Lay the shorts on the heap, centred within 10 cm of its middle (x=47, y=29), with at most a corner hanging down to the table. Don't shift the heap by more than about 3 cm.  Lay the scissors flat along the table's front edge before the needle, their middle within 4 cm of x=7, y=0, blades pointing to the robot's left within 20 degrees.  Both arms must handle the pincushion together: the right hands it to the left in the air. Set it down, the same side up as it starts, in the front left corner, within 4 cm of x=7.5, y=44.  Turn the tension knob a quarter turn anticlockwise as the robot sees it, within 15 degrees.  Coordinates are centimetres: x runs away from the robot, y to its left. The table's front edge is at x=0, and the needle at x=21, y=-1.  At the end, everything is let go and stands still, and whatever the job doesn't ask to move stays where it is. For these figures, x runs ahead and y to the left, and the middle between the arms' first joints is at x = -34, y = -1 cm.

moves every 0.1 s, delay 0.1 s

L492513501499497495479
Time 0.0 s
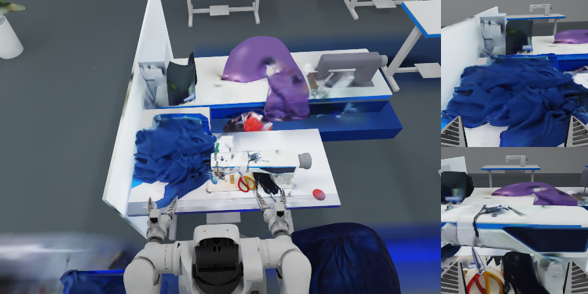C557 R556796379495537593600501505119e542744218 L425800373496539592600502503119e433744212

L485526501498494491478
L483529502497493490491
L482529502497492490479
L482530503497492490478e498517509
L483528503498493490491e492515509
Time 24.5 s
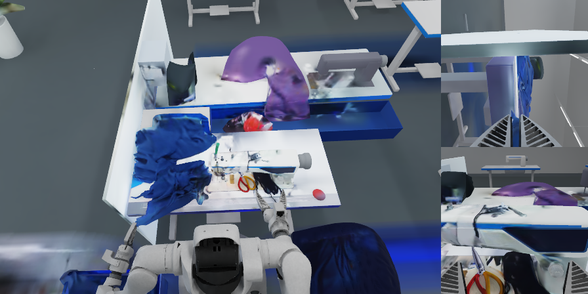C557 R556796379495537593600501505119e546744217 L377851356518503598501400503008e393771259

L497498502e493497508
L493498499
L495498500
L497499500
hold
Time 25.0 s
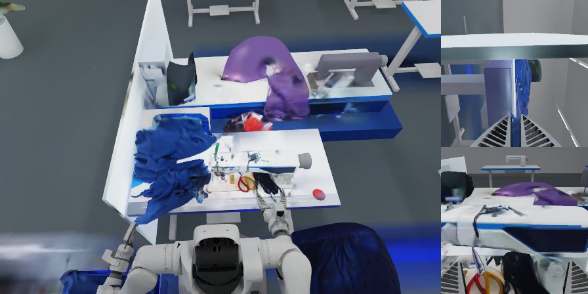C557 R556796379495537593600501505119e546744217 L377851356517502598501400502008e392771261

hold
hold
hold
hold
hold
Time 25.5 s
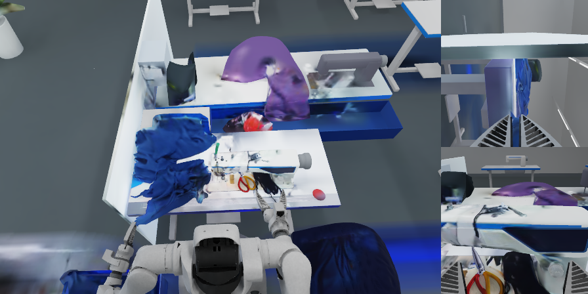C557 R556796379495537593600501505119e546744217 L377851356517502598501400502008e392771261

hold
L500500500500500500526
L500500500500500500526
L500500500500500500519
hold
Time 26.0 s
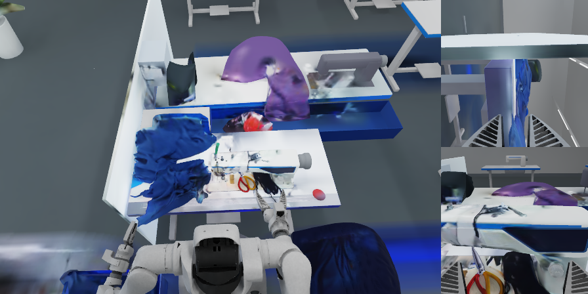C557 R556796379495537593600501505119e546744217 L377851356517502599501400502031e392771261

hold
hold
hold
L509500506500497500500
L518500512501493500500
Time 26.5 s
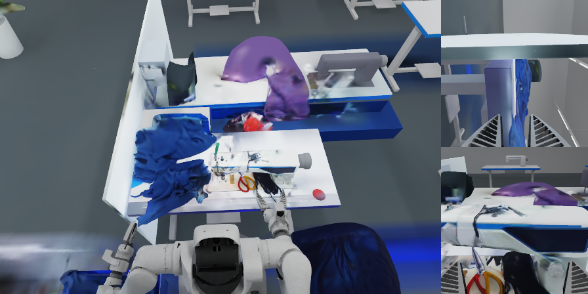C557 R556796379495537593600501505119e546744217 L377851358515502599501400502031e394771258

L524499511502492499500
L520500508501493499500
L515499507501494499500
L508498504501496499500
L506498504501497500500
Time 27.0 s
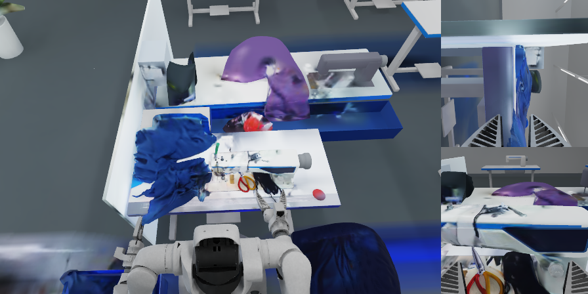C557 R556796379495537593600501505119e546744217 L386851363504501600500400501031e405774248

L505498505501497500500
L506498505501497500500
L505498504
L505499503500498500500
L505499504500497500500
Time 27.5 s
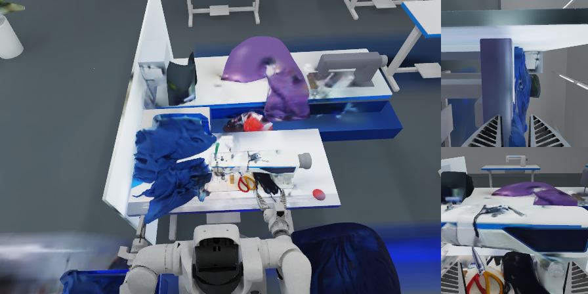C557 R556796379495537593600501505119e546744217 L388851365501500600500400500031e409775246

L505499503
L505498503501498499500
L503499502501499499469
L502499501501500500469
L501499502500500500488
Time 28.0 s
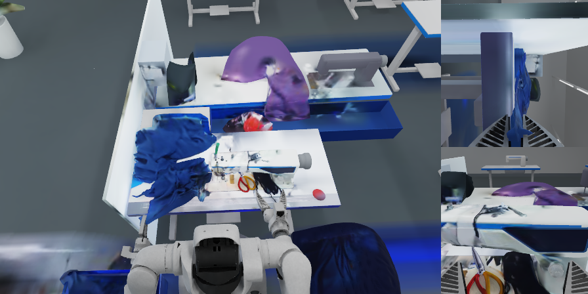C557 R556796379495537593600501505119e546744217 L390851365498500600499400500012e411776245

L501499502500500500489
L500498501500500500489
hold
hold
hold
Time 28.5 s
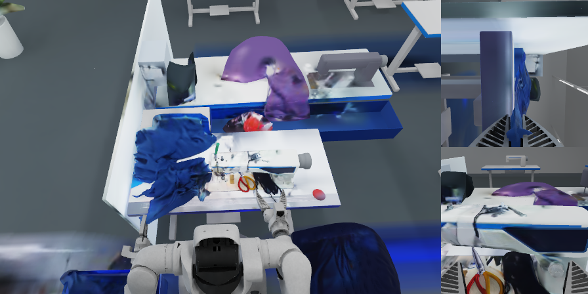C557 R556796379495537593600501505119e546744217 L390851366498500600500400500012e412775243

hold
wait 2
R500500500500500500460 L499488505498500507490
R500500500500500500460 L499475509495500515490
R500500500500500500460 L500468509494501518490
R500500500500500500468 L500468507494501518490
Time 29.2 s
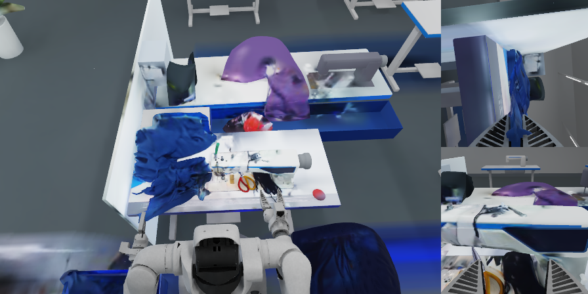C557 R556796379495537593600501505055e546744217 L389841370497507600518402507012e414770236

R500500500500500500478 L499467509495501519490
L499467510495501519490
L500477506496500512490
L501477507497501511490
L500472511496502513490
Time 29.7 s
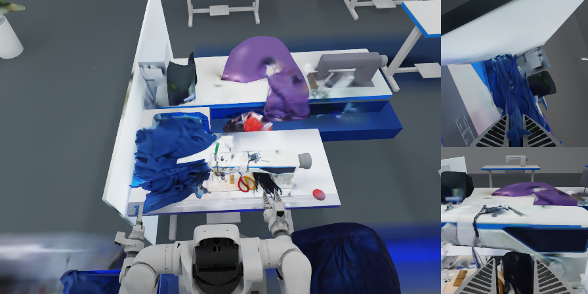C557 R556796379495537593600501505041e546744217 L389829374496514599540410515012e416762227

L500475509497502511490
L502475510498502510490
L502472513497503511490
Re506499499 L502473512498503510490
Re506499499 L505474511498503509490e495493497
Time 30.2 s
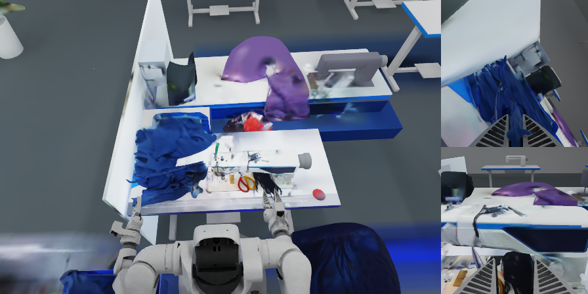C557 R556796379495537593600501505041e546744217 L388815380496519598556419518012e414757224

L505472513497504510490e493493498
L506468516498504511490
L506481510499503507490
L505481511498503506490
L503476516497503508490
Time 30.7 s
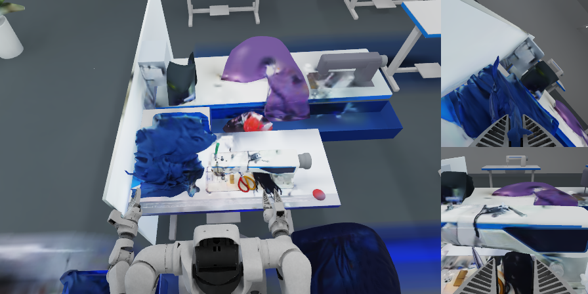C557 R556796379495537593600501505041e547744217 L389803386497524597568429519012e409754225

L506470520499504509490
L506471523499504508490
L505472527499503507490
L505474526499503507490
L504476528500503506490
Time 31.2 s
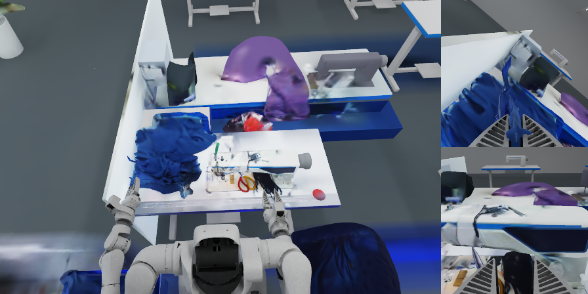C557 R556796379495537593600501505041e548743217 L390789398499528596578440518012e398754232

L504478532500502505490
Re506499499 L502479531500502504490
Re507499499 L500482533500501503490
L499485536500501503490
L501485537
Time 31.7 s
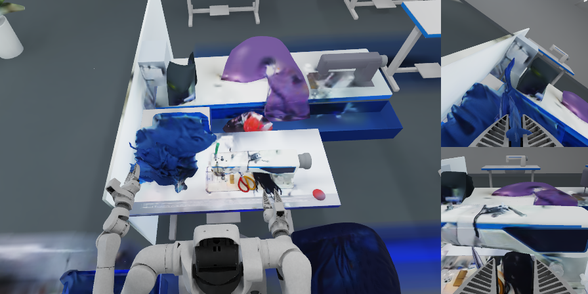C557 R556796379495537593600501505041e549743217 L390782412499529596581445518012e389757245

L500486537501501502490
L499487538
L498486539501500502490
L498489525
L498488524
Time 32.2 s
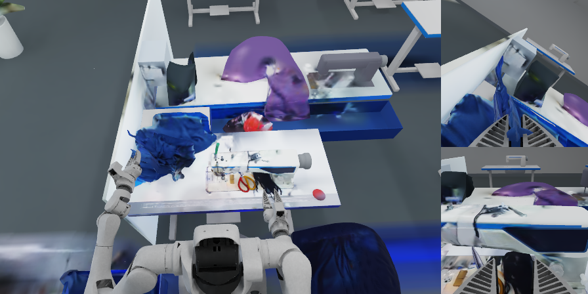C557 R556796379495537593600501505041e549743217 L389777428499529596583447517012e381759263

L499491531
L498487538501500502490
L497488525
L496486525
Re506499499 L497490532
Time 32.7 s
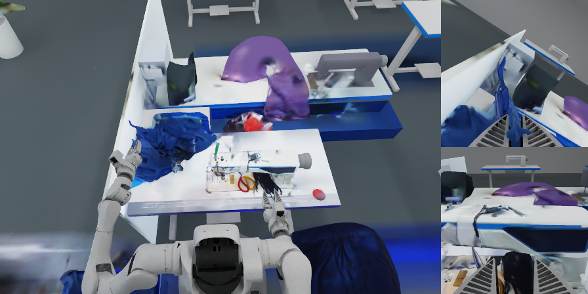C557 R556796379495537593600501505041e549743217 L388776441499530595584448517012e377758277

Re507499499 L496485536
L497488537
L499495538502498499490
L496494524
L497500519502498498490
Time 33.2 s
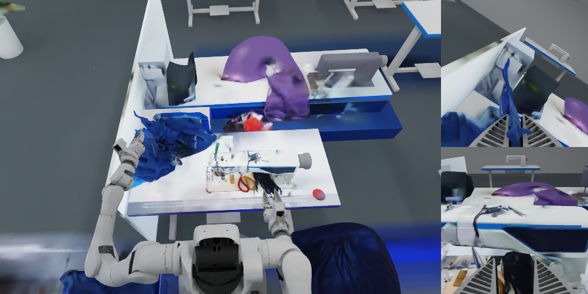C557 R556796379495537593600501505041e550743217 L389775458499530596582446518012e377759292

L503517521502497496490
L505525518502497494490e516523513
L506525512503497493490
L506523507502497495490
L506525504502497494490
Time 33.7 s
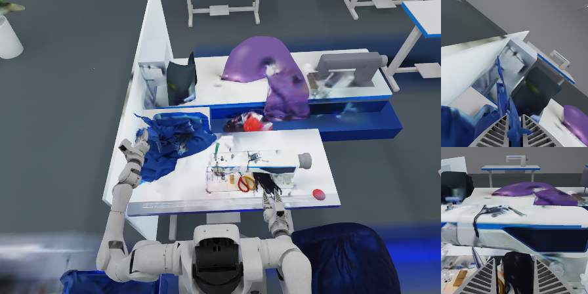C557 R556796379495537593600501505041e551743217 L392787463497528596577439520012e382766296

L507529503503497493490
L505526501501497495490
R495513506498496499500e515515506 L503526498500496495490
R491526512496492499500e523531514 L503533496500496494490
R487531516495490499500 L504539495500495494490
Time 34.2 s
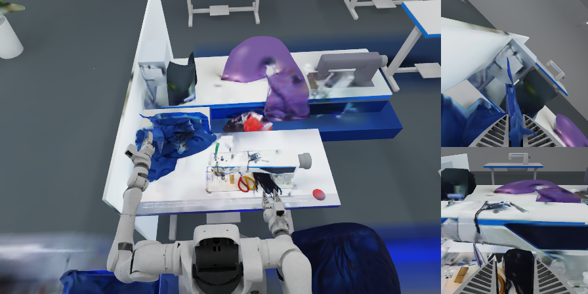C557 R555801380491540591600500510041e554748219 L397794465497520598567428517012e389774296

R491517511497494499500 L499533495498496497490
R491517512497494499500 L501525495500496495490
R488526514496491499500 L504520495503496493490
R487530517496490499500 L508528493503495492490
R492517511498494499500 L504518496501497496490
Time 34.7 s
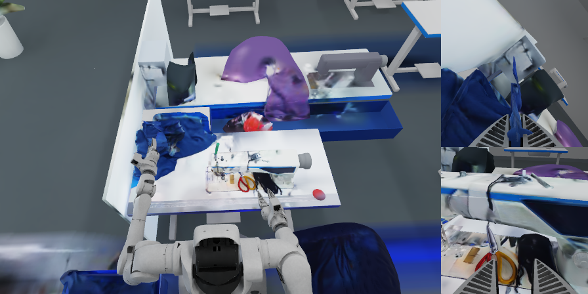C557 R549815386479547586597499524041e563761228 L399809463491519598557421521012e397780295

R492517511497494499500 L504517496501497495490
R489526513495491499500 L505519495503496493490e521513496
R489527516496491499500 L507524493502495493490
R493517512498494499500 L504517495501496496490
R492514509498495500500 L503512497502497497490
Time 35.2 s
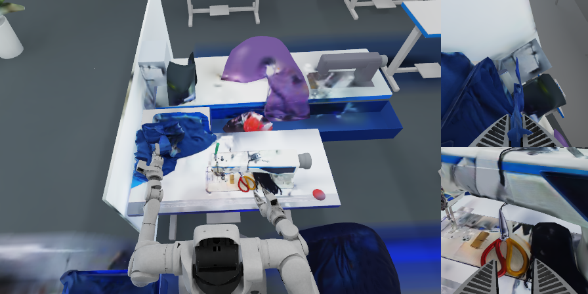C557 R546826392470552580594499535041e571771240 L401817460487517598547414521012e406786293

R491515508497494500500 L504512497502498496490
R492514508497495499500 L504512497501498497490
R493511507498496499500 L503510497501498497490
R494509505499496500500 L503508497
R495508504499497500500 L503507498500499498490
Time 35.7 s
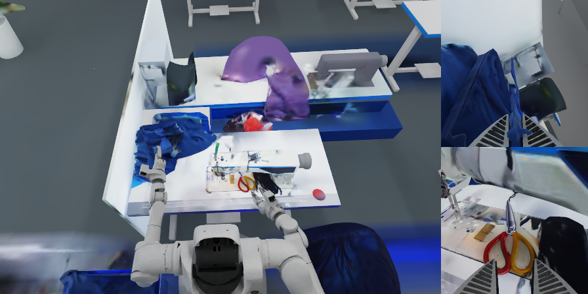C557 R543832395466556576591499542041e575775246 L402822459485515598542411521012e410788293

R495505504499498500500 L502506498
R495504503499498500500 L502505499501499498490
R495505502 L502505499
R495506502499498500500 L503505499
R495505502499497500500 L502503499501499499490
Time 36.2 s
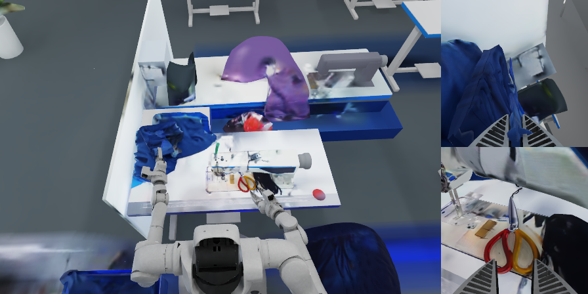C557 R542835396464557574590500543041e576777249 L403824459484515598540410520012e411788293

R496504501 L502502500
R497502500 L502502500
R496500500
R496500500
R496500500
R497500500
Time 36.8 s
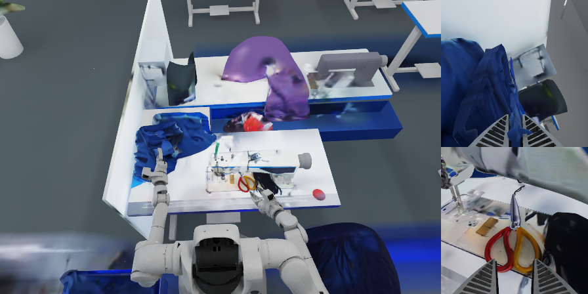C557 R542836396463557573589500545041e577777250 L403825458483515597538410520012e412789293

hold
hold
hold
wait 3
R494506512 L500500500500500500526
R488512525 L500500500500500500526
